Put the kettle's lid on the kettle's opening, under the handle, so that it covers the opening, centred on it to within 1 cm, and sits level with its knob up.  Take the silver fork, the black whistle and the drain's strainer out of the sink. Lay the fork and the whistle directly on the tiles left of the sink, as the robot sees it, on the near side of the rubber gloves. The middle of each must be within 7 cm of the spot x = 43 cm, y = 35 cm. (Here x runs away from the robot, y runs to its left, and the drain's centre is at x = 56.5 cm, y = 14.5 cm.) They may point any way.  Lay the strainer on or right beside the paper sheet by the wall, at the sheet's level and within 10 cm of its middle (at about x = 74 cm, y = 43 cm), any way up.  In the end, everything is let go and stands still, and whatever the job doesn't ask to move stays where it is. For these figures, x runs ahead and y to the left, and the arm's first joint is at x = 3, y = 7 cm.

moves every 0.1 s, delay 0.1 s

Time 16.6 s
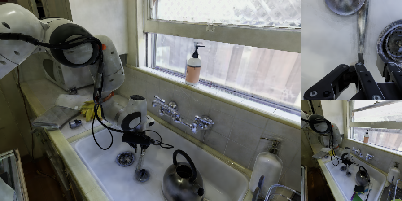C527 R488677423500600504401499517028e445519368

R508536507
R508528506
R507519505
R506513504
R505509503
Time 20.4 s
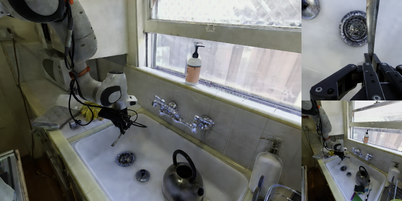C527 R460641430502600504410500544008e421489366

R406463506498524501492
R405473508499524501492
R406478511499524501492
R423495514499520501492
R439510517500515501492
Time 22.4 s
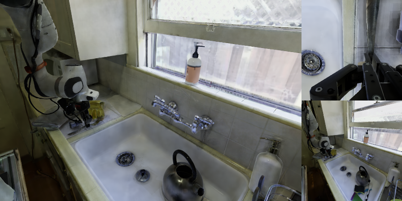C527 R414642439502600502431500573008e398484373

hold
R501498499
R501498499
R500498499
R500498499
R500498499
R500498499
R500498499
R500498499500500500526
R500498499500500500526
R500498499500500500524
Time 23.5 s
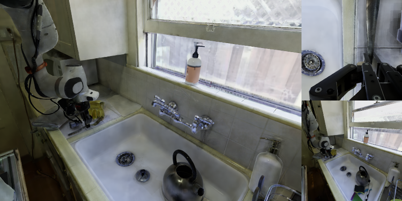C527 R414642438502600502431500573019e398484373

R500498499500500500514
R499499499500500500506
R499500498
R499500498
R499500498
R499500498
R499500498
R499500498
hold
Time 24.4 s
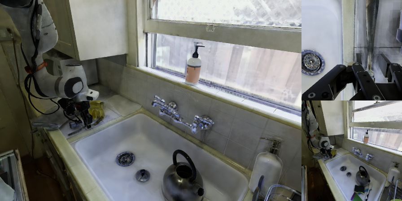C527 R414642438502600502431500573034e398483373

R501490499
R501480499
R521471494500498500500
R540465487499496500500
R564477478497493501500
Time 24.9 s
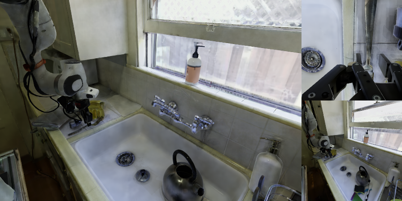C527 R416637439503600504431499573034e399481370

R579490473497491501500
R581513471497490502500
R577531474497489502500
R564553483497488503500
R554571492498488503500
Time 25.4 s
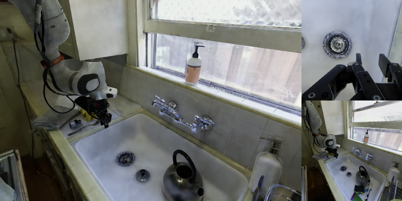C527 R447636426503600501425502566034e411482366

R546586499499488503500
R542594502500488502500
R538590503500489502500
R535583504501489502500
R529565507501491501500
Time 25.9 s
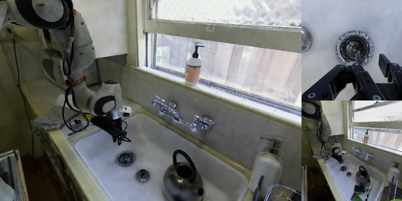C527 R460662421501600498418501558034e425499374

R523549509502493501500
R515532510502495501500
R509520511502496501500
R506513510502496500500
R504510508502496500500
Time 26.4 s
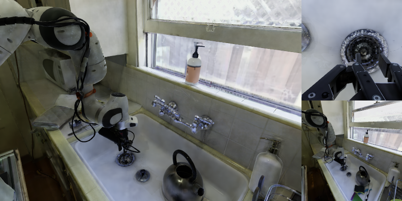C527 R465672422500600499417501555034e431510377

R504509506501496500500
R503510505501497501500
R503509504
R503508502
R503505501
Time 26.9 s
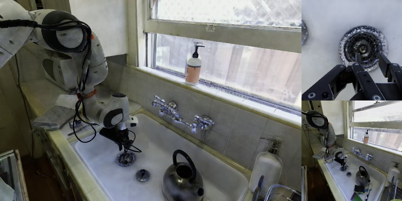C527 R466674423500600499415500553034e432511377

R501502501
hold
R498498501
R498498500
R499498498
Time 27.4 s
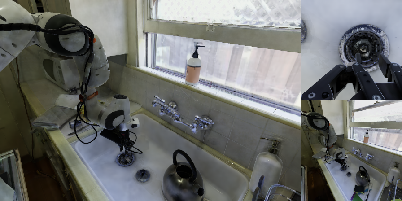C527 R466675424499600500415499552034e434514377

R500498498
R500498498
R500498498
R500498498
R500498498
R500507498
R501516499
R502530499
R503543501
R504544503
R505540505
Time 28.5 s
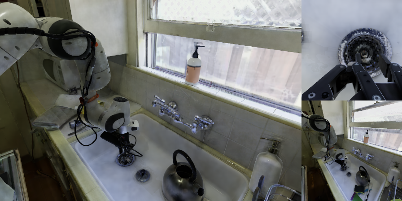C527 R465682423498600499415499553034e435518378

R506533506
R506526506
R506518506
R505513505
R504509505
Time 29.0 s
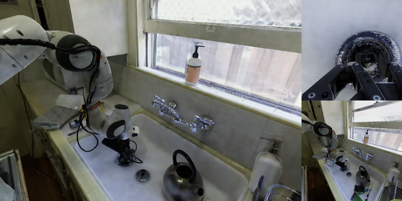C527 R466689423498600499415499553034e436525379

R504507504
R503506503
R503506503
R502506502
R501505502
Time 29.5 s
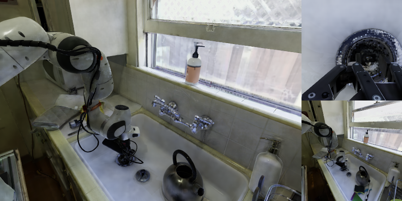C527 R467690424499600499415499553034e436527380

R501503501
hold
hold
hold
hold
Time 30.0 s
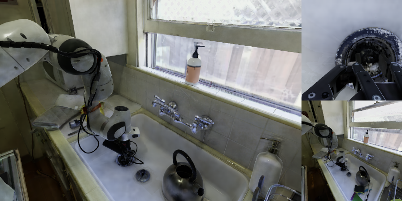C527 R467691424500600500415500552034e436528380

hold
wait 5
R499499500500500500466
R499499500500500500466
R499499500500500500470
R499499499500500500479
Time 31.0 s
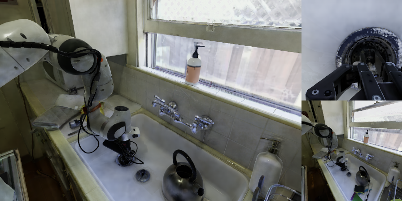C527 R467691424500600500415500552018e436528380

R499499499500500500485
R499499500500500500486
R499499499500500500486
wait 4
R499489499
R499479500
R499463500
R498450500
R496435503502499499490
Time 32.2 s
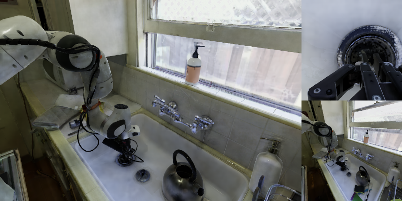C527 R468685425501600501415500552015e435521379

R492424505504498499490
R488412509506496498490
R486404511508495497490
R485400512509494496490
R486398510510494496490
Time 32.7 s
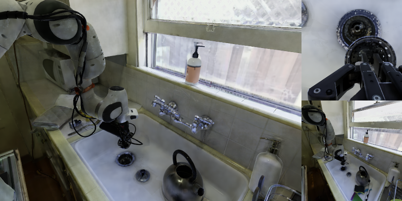C527 R466660431504600508414500551015e430503373

R486402518511493495490
R487407526512492494490
R486427546512492494490
R485446564512492494490
R485468579511493494490
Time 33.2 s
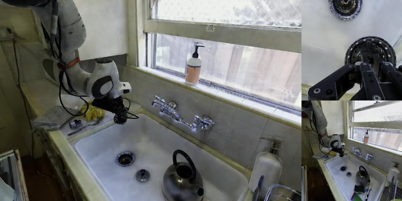C527 R461627443510597523410499544015e419483362

R486482591511494495490
R488492599511495495490
R493499604512495495490
R498517598511496494490
R502533590511496494490
